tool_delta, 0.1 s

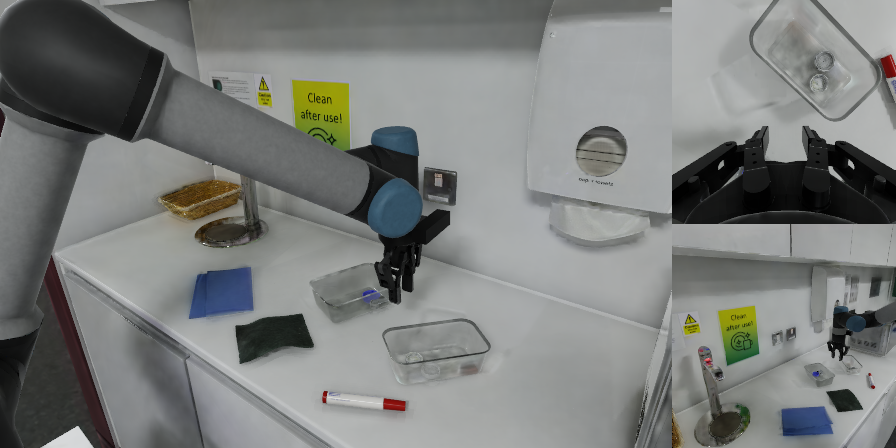R 109 466 726, 6 100 -1, -61 3 -79, 39. Camera 573, -1 41 91, 100 3 0

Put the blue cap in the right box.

R388449505501502461500
